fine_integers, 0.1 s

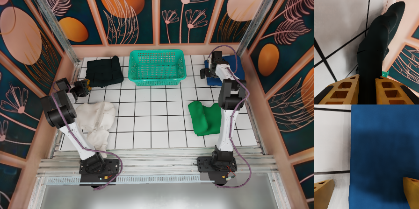R 574 -367 30, 47 -14 -87, -1 -99 15, 91. L 496 428 60, 82 -34 -46, 52 11 85, 15. Camera -165 5 946, 49 0 -87, -2 -100 -1
57402,-36722,2981,29032,435,7289,9149,49621,42837,6010,15430,14104,5348,1471

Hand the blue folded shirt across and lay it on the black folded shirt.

56248,-36644,-142,29324,511,6429,9200,50356,43056,4364,15252,14836,4855,0
